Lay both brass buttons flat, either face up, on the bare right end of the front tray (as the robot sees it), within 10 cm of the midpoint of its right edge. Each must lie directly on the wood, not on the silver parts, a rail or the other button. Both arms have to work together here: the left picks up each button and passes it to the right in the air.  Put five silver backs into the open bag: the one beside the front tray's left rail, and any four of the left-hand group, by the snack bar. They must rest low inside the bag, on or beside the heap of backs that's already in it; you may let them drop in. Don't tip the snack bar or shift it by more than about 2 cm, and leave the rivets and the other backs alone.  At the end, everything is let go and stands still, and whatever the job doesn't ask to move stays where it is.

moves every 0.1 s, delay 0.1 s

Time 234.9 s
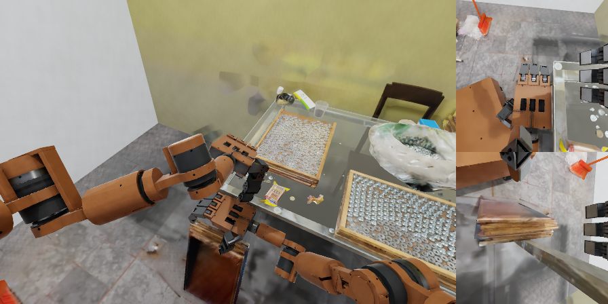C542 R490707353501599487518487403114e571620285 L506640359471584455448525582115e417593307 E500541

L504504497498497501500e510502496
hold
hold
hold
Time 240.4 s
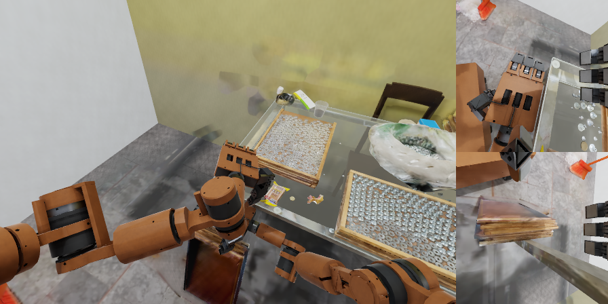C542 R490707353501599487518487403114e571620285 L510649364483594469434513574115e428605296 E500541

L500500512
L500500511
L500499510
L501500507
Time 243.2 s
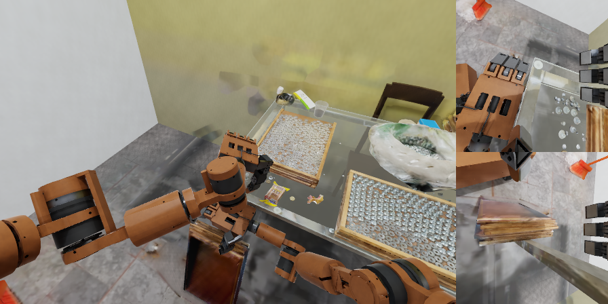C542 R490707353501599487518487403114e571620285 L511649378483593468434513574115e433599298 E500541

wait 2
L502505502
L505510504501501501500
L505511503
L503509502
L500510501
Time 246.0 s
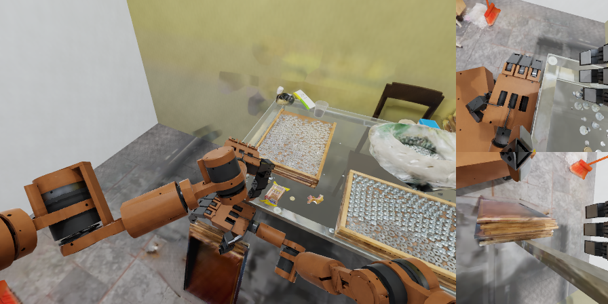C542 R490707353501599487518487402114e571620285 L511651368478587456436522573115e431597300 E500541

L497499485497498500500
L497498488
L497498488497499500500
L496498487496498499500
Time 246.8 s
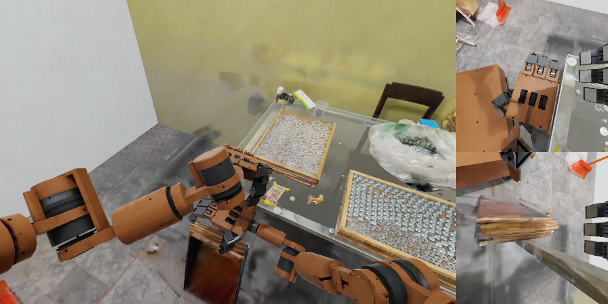C542 R490707353501599487518487402114e571620285 L508648358483583447433529568115e428600300 E500541

L494498488496500498500
L493498487496500497500
L493498487496500497500
L493499489496500497500
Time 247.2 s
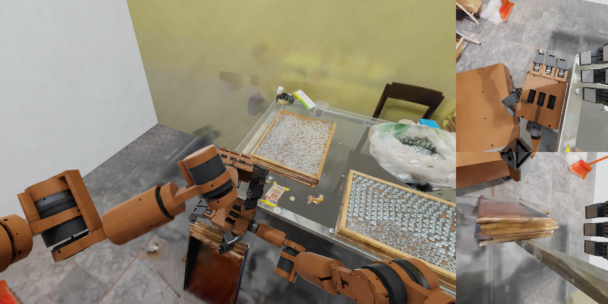C542 R490707353501599487518487402114e571620285 L506647353486581443435535567115e425601300 E500541

L494499489497500499500
L494499487e492497504
L495499486498500500500e492497504
L494499486
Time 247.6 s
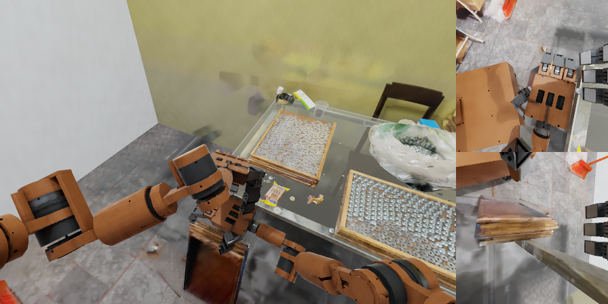C542 R490707353501599487518487402114e571620285 L504646348487579440435539566115e421602301 E500541

L495499488498500499500
L493494486
L491488483
L495482491
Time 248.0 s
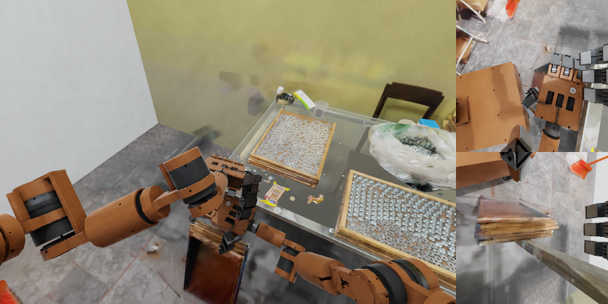C542 R490707353501599487518487402114e571620285 L501644342488578439436541565115e419602302 E500541

L499478499
L504478508
L508480514
L506488509
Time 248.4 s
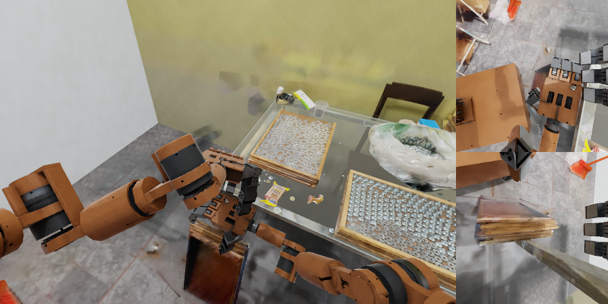C542 R490707353501599487518487402114e571620285 L501636343488578439436540565115e420599303 E500541

L502496503
hold
hold
hold
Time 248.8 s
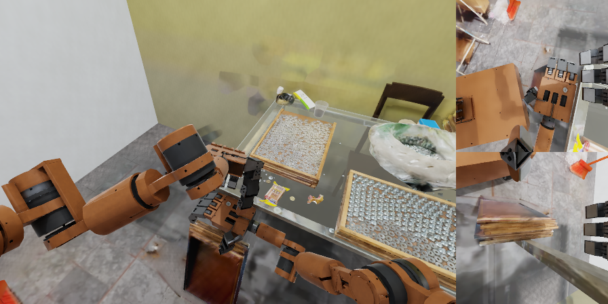C542 R490707353501599487518487402114e571620285 L502634345488578439435541565115e421597304 E500541

hold
hold
hold
hold
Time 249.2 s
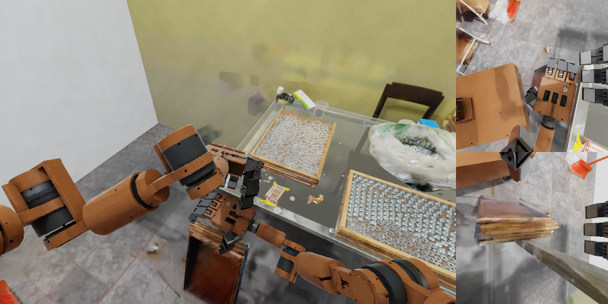C542 R490707353501599487518487402114e571620285 L502634345488578439436541565115e421597304 E500541

hold
hold
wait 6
L504501505501501501500e503499500
L512505520503503502500e508496500
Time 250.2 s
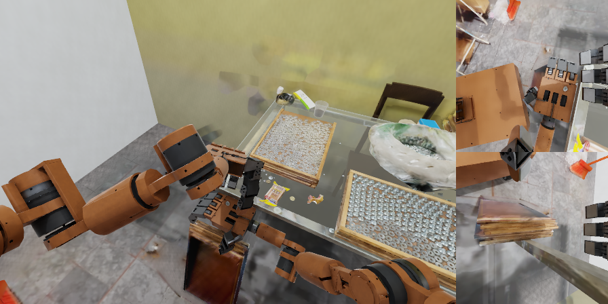C542 R490707353501599487518487402114e571620285 L503635345487578439436540565115e423597304 E500541

L521510535506506502500e513493500
L524513544508509504500e516490499
L523514543508510505500e518489498
L519513536506508504500e516490498
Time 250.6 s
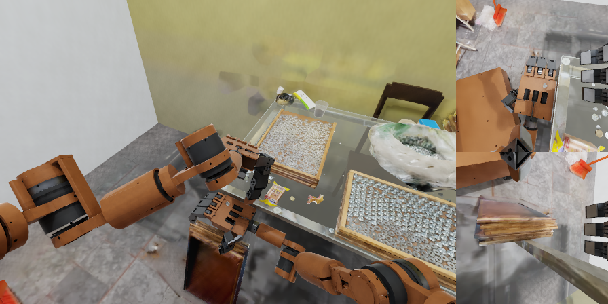C542 R490707353501599487518487402114e571620285 L512640362476583449442530576115e427594304 E500541

L511509523504505503500e511494499
L504503509502502501500e504498499
hold
hold
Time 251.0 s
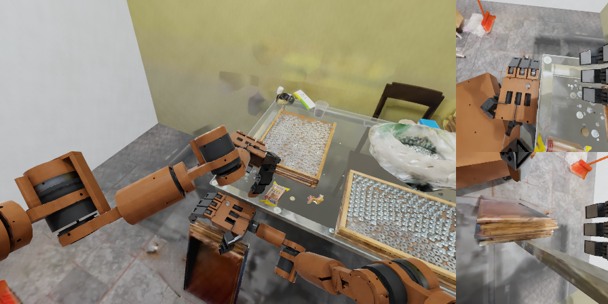C542 R490707353501599487518487402114e571620285 L514643368472584453444526579115e431592303 E500541

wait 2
R499500500 L501505500
R499500501 L501511500
R499500501 L501510499
R497500501 L500509500
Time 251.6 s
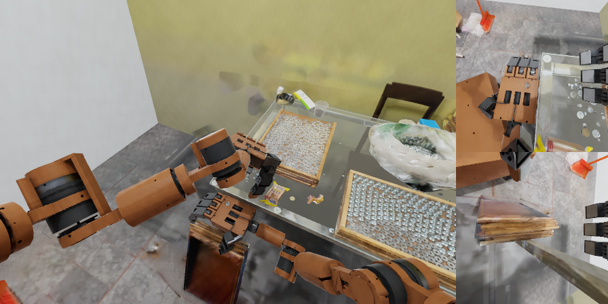C542 R490707353502599487518487402114e571620285 L515645368472584453445525579115e431593303 E500541

R495500503 L500509500e501511495
R495500504 L500508500e501514496
R500500500 L500500500 B500500500
R500500500 L500500500
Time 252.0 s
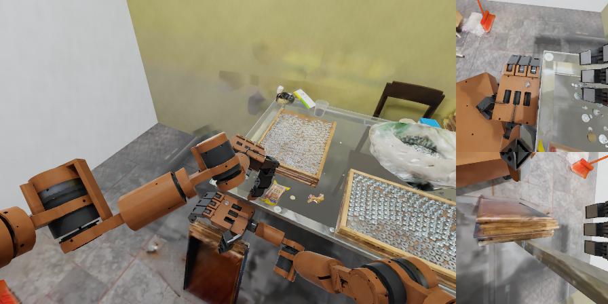C542 R490707354502599487518487403114e570619285 L514647368471584453444525579115e432595301 E500541

R498498501
R499499501
hold
hold
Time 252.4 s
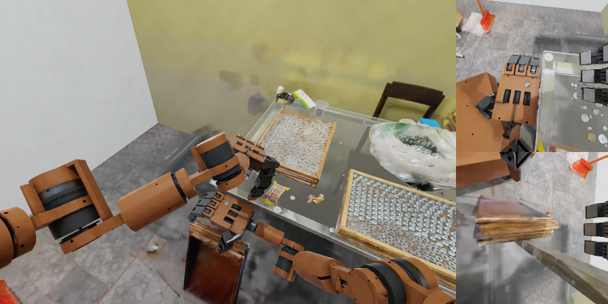C542 R490707354502599487517487402114e570620285 L514647368471584453444525579115e432595301 E500541

L502503499501498500500
L503506498501497500500
L503505494502496500500
L501503492502494499500
L498501490501496500500
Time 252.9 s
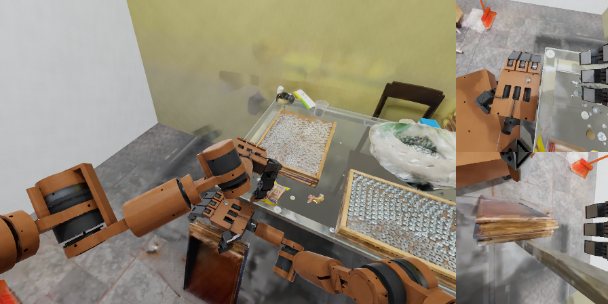C542 R490707354502599487517487402114e570619285 L516649367475585454441524577115e434596299 E500541

L495499487499499501500
L497499491
L497499491499499500500
L496498488498498500500
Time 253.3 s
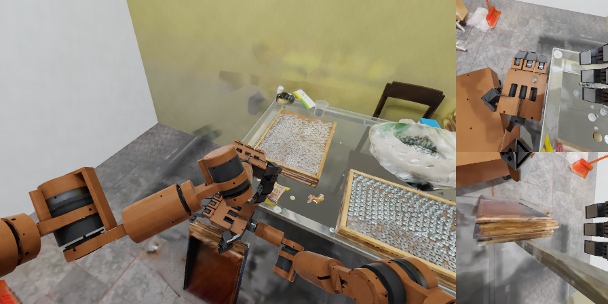C542 R490707354502599487517487402114e570619285 L514648362476585453438524575115e434598299 E500541

L496498486498498501500
L498499491
L496499492498500499500
L493498490496500498500
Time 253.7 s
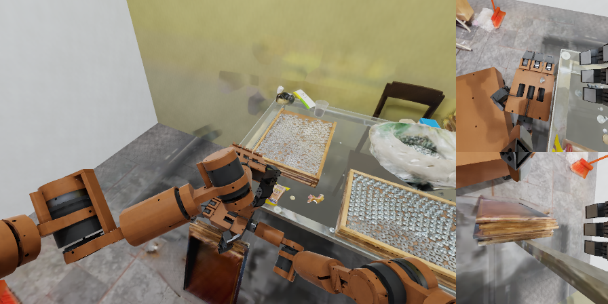C542 R490707354502599487517487402114e570619285 L513648358476584451437526573115e433599298 E500541

L492498488496500497500
L492498488496500497500
L495499492
L494499492498500499500e490498505
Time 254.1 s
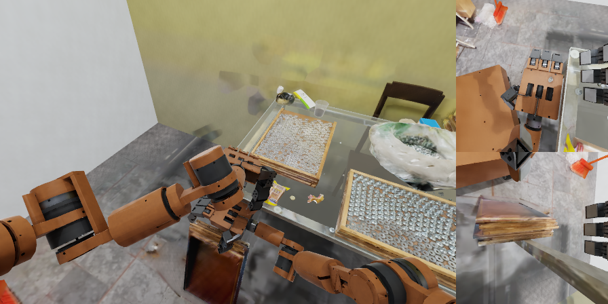C542 R490707354502599487517487402114e570619285 L511647354480582447438532572115e428601299 E500541

L493498489497500498500e486499506
L492497489497501497500
L491498489497501497500
L494499492
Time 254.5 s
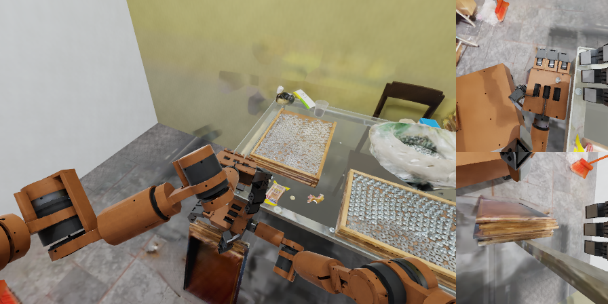C542 R490707354502599487517487402114e570619285 L508646350482581444440536571115e423602301 E500541

L495499491498500500500
L495498489
L494499487498500500500
L494499487
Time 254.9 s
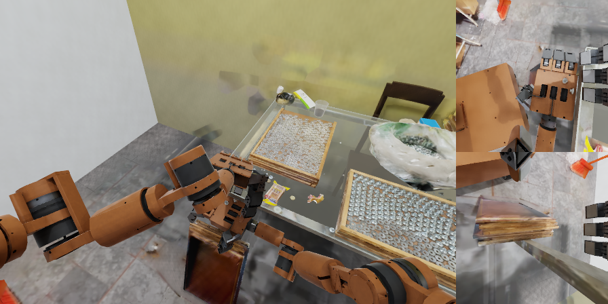C542 R490707354502599487517487402114e570619285 L506645346483579442441539571115e421603301 E500541

L496499492498500500500e496496504
L494494490e495494505
L491487484
L494482490
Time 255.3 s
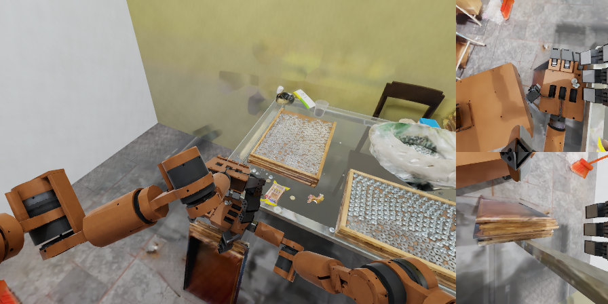C542 R490707354502599487518487402114e570620285 L503644340483578440441541569115e419602302 E500541

L500477499
L505477509
L508479515
L506488509
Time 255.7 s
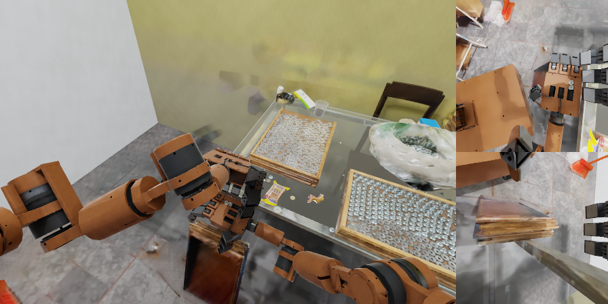C542 R490707354502599487517487402114e570619285 L504634341482578440441540570115e420598304 E500541

L502496503
hold
hold
hold
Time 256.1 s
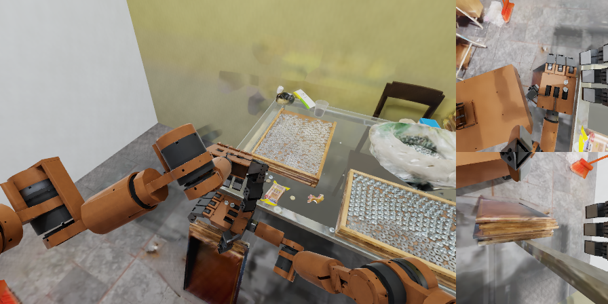C542 R490707354502599487517487402114e570619285 L505633343483578440441540570115e421597304 E500541

hold
hold
hold
hold
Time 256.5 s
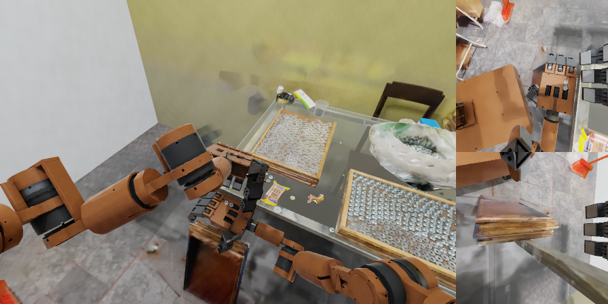C542 R490707354502599487517487402114e570619285 L505633343483578440441540570115e421597304 E500541

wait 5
L503500504501499500500e502499500
L509504517504499500500e505498499
L515508531507500500500e509498498
L518511541509501500500e512497497
L518514546510501501500e514496497
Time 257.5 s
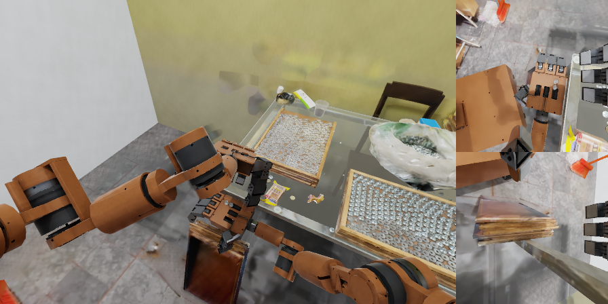C542 R490707354502599487517487402114e570619285 L509636352483582445440535572115e424596304 E500541

L516516545510502503500e516495496
L512514539509503504500e514495496
L508512530508503503500e511497497
L505507518505503502500e506498498
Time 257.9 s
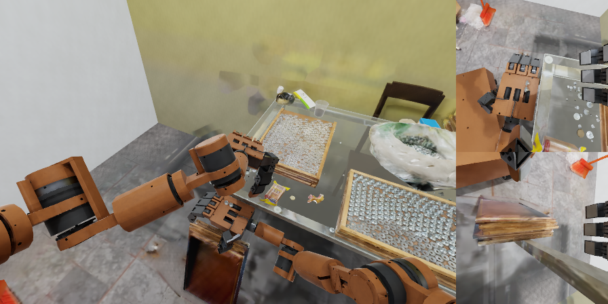C542 R490707354502599487517487402114e570619285 L514643369478588457442523578115e430595302 E500541

L502502507e503499499
hold
hold
hold
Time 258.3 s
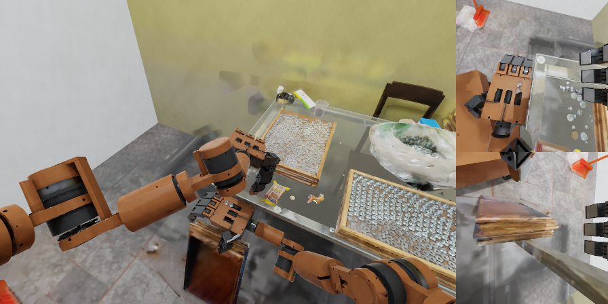C542 R490707354502599487517487402114e570619285 L515644372476589460443520580115e431594302 E500541

hold
L500506501
L500511502500499500500
L500511502
L501509501
L501510500
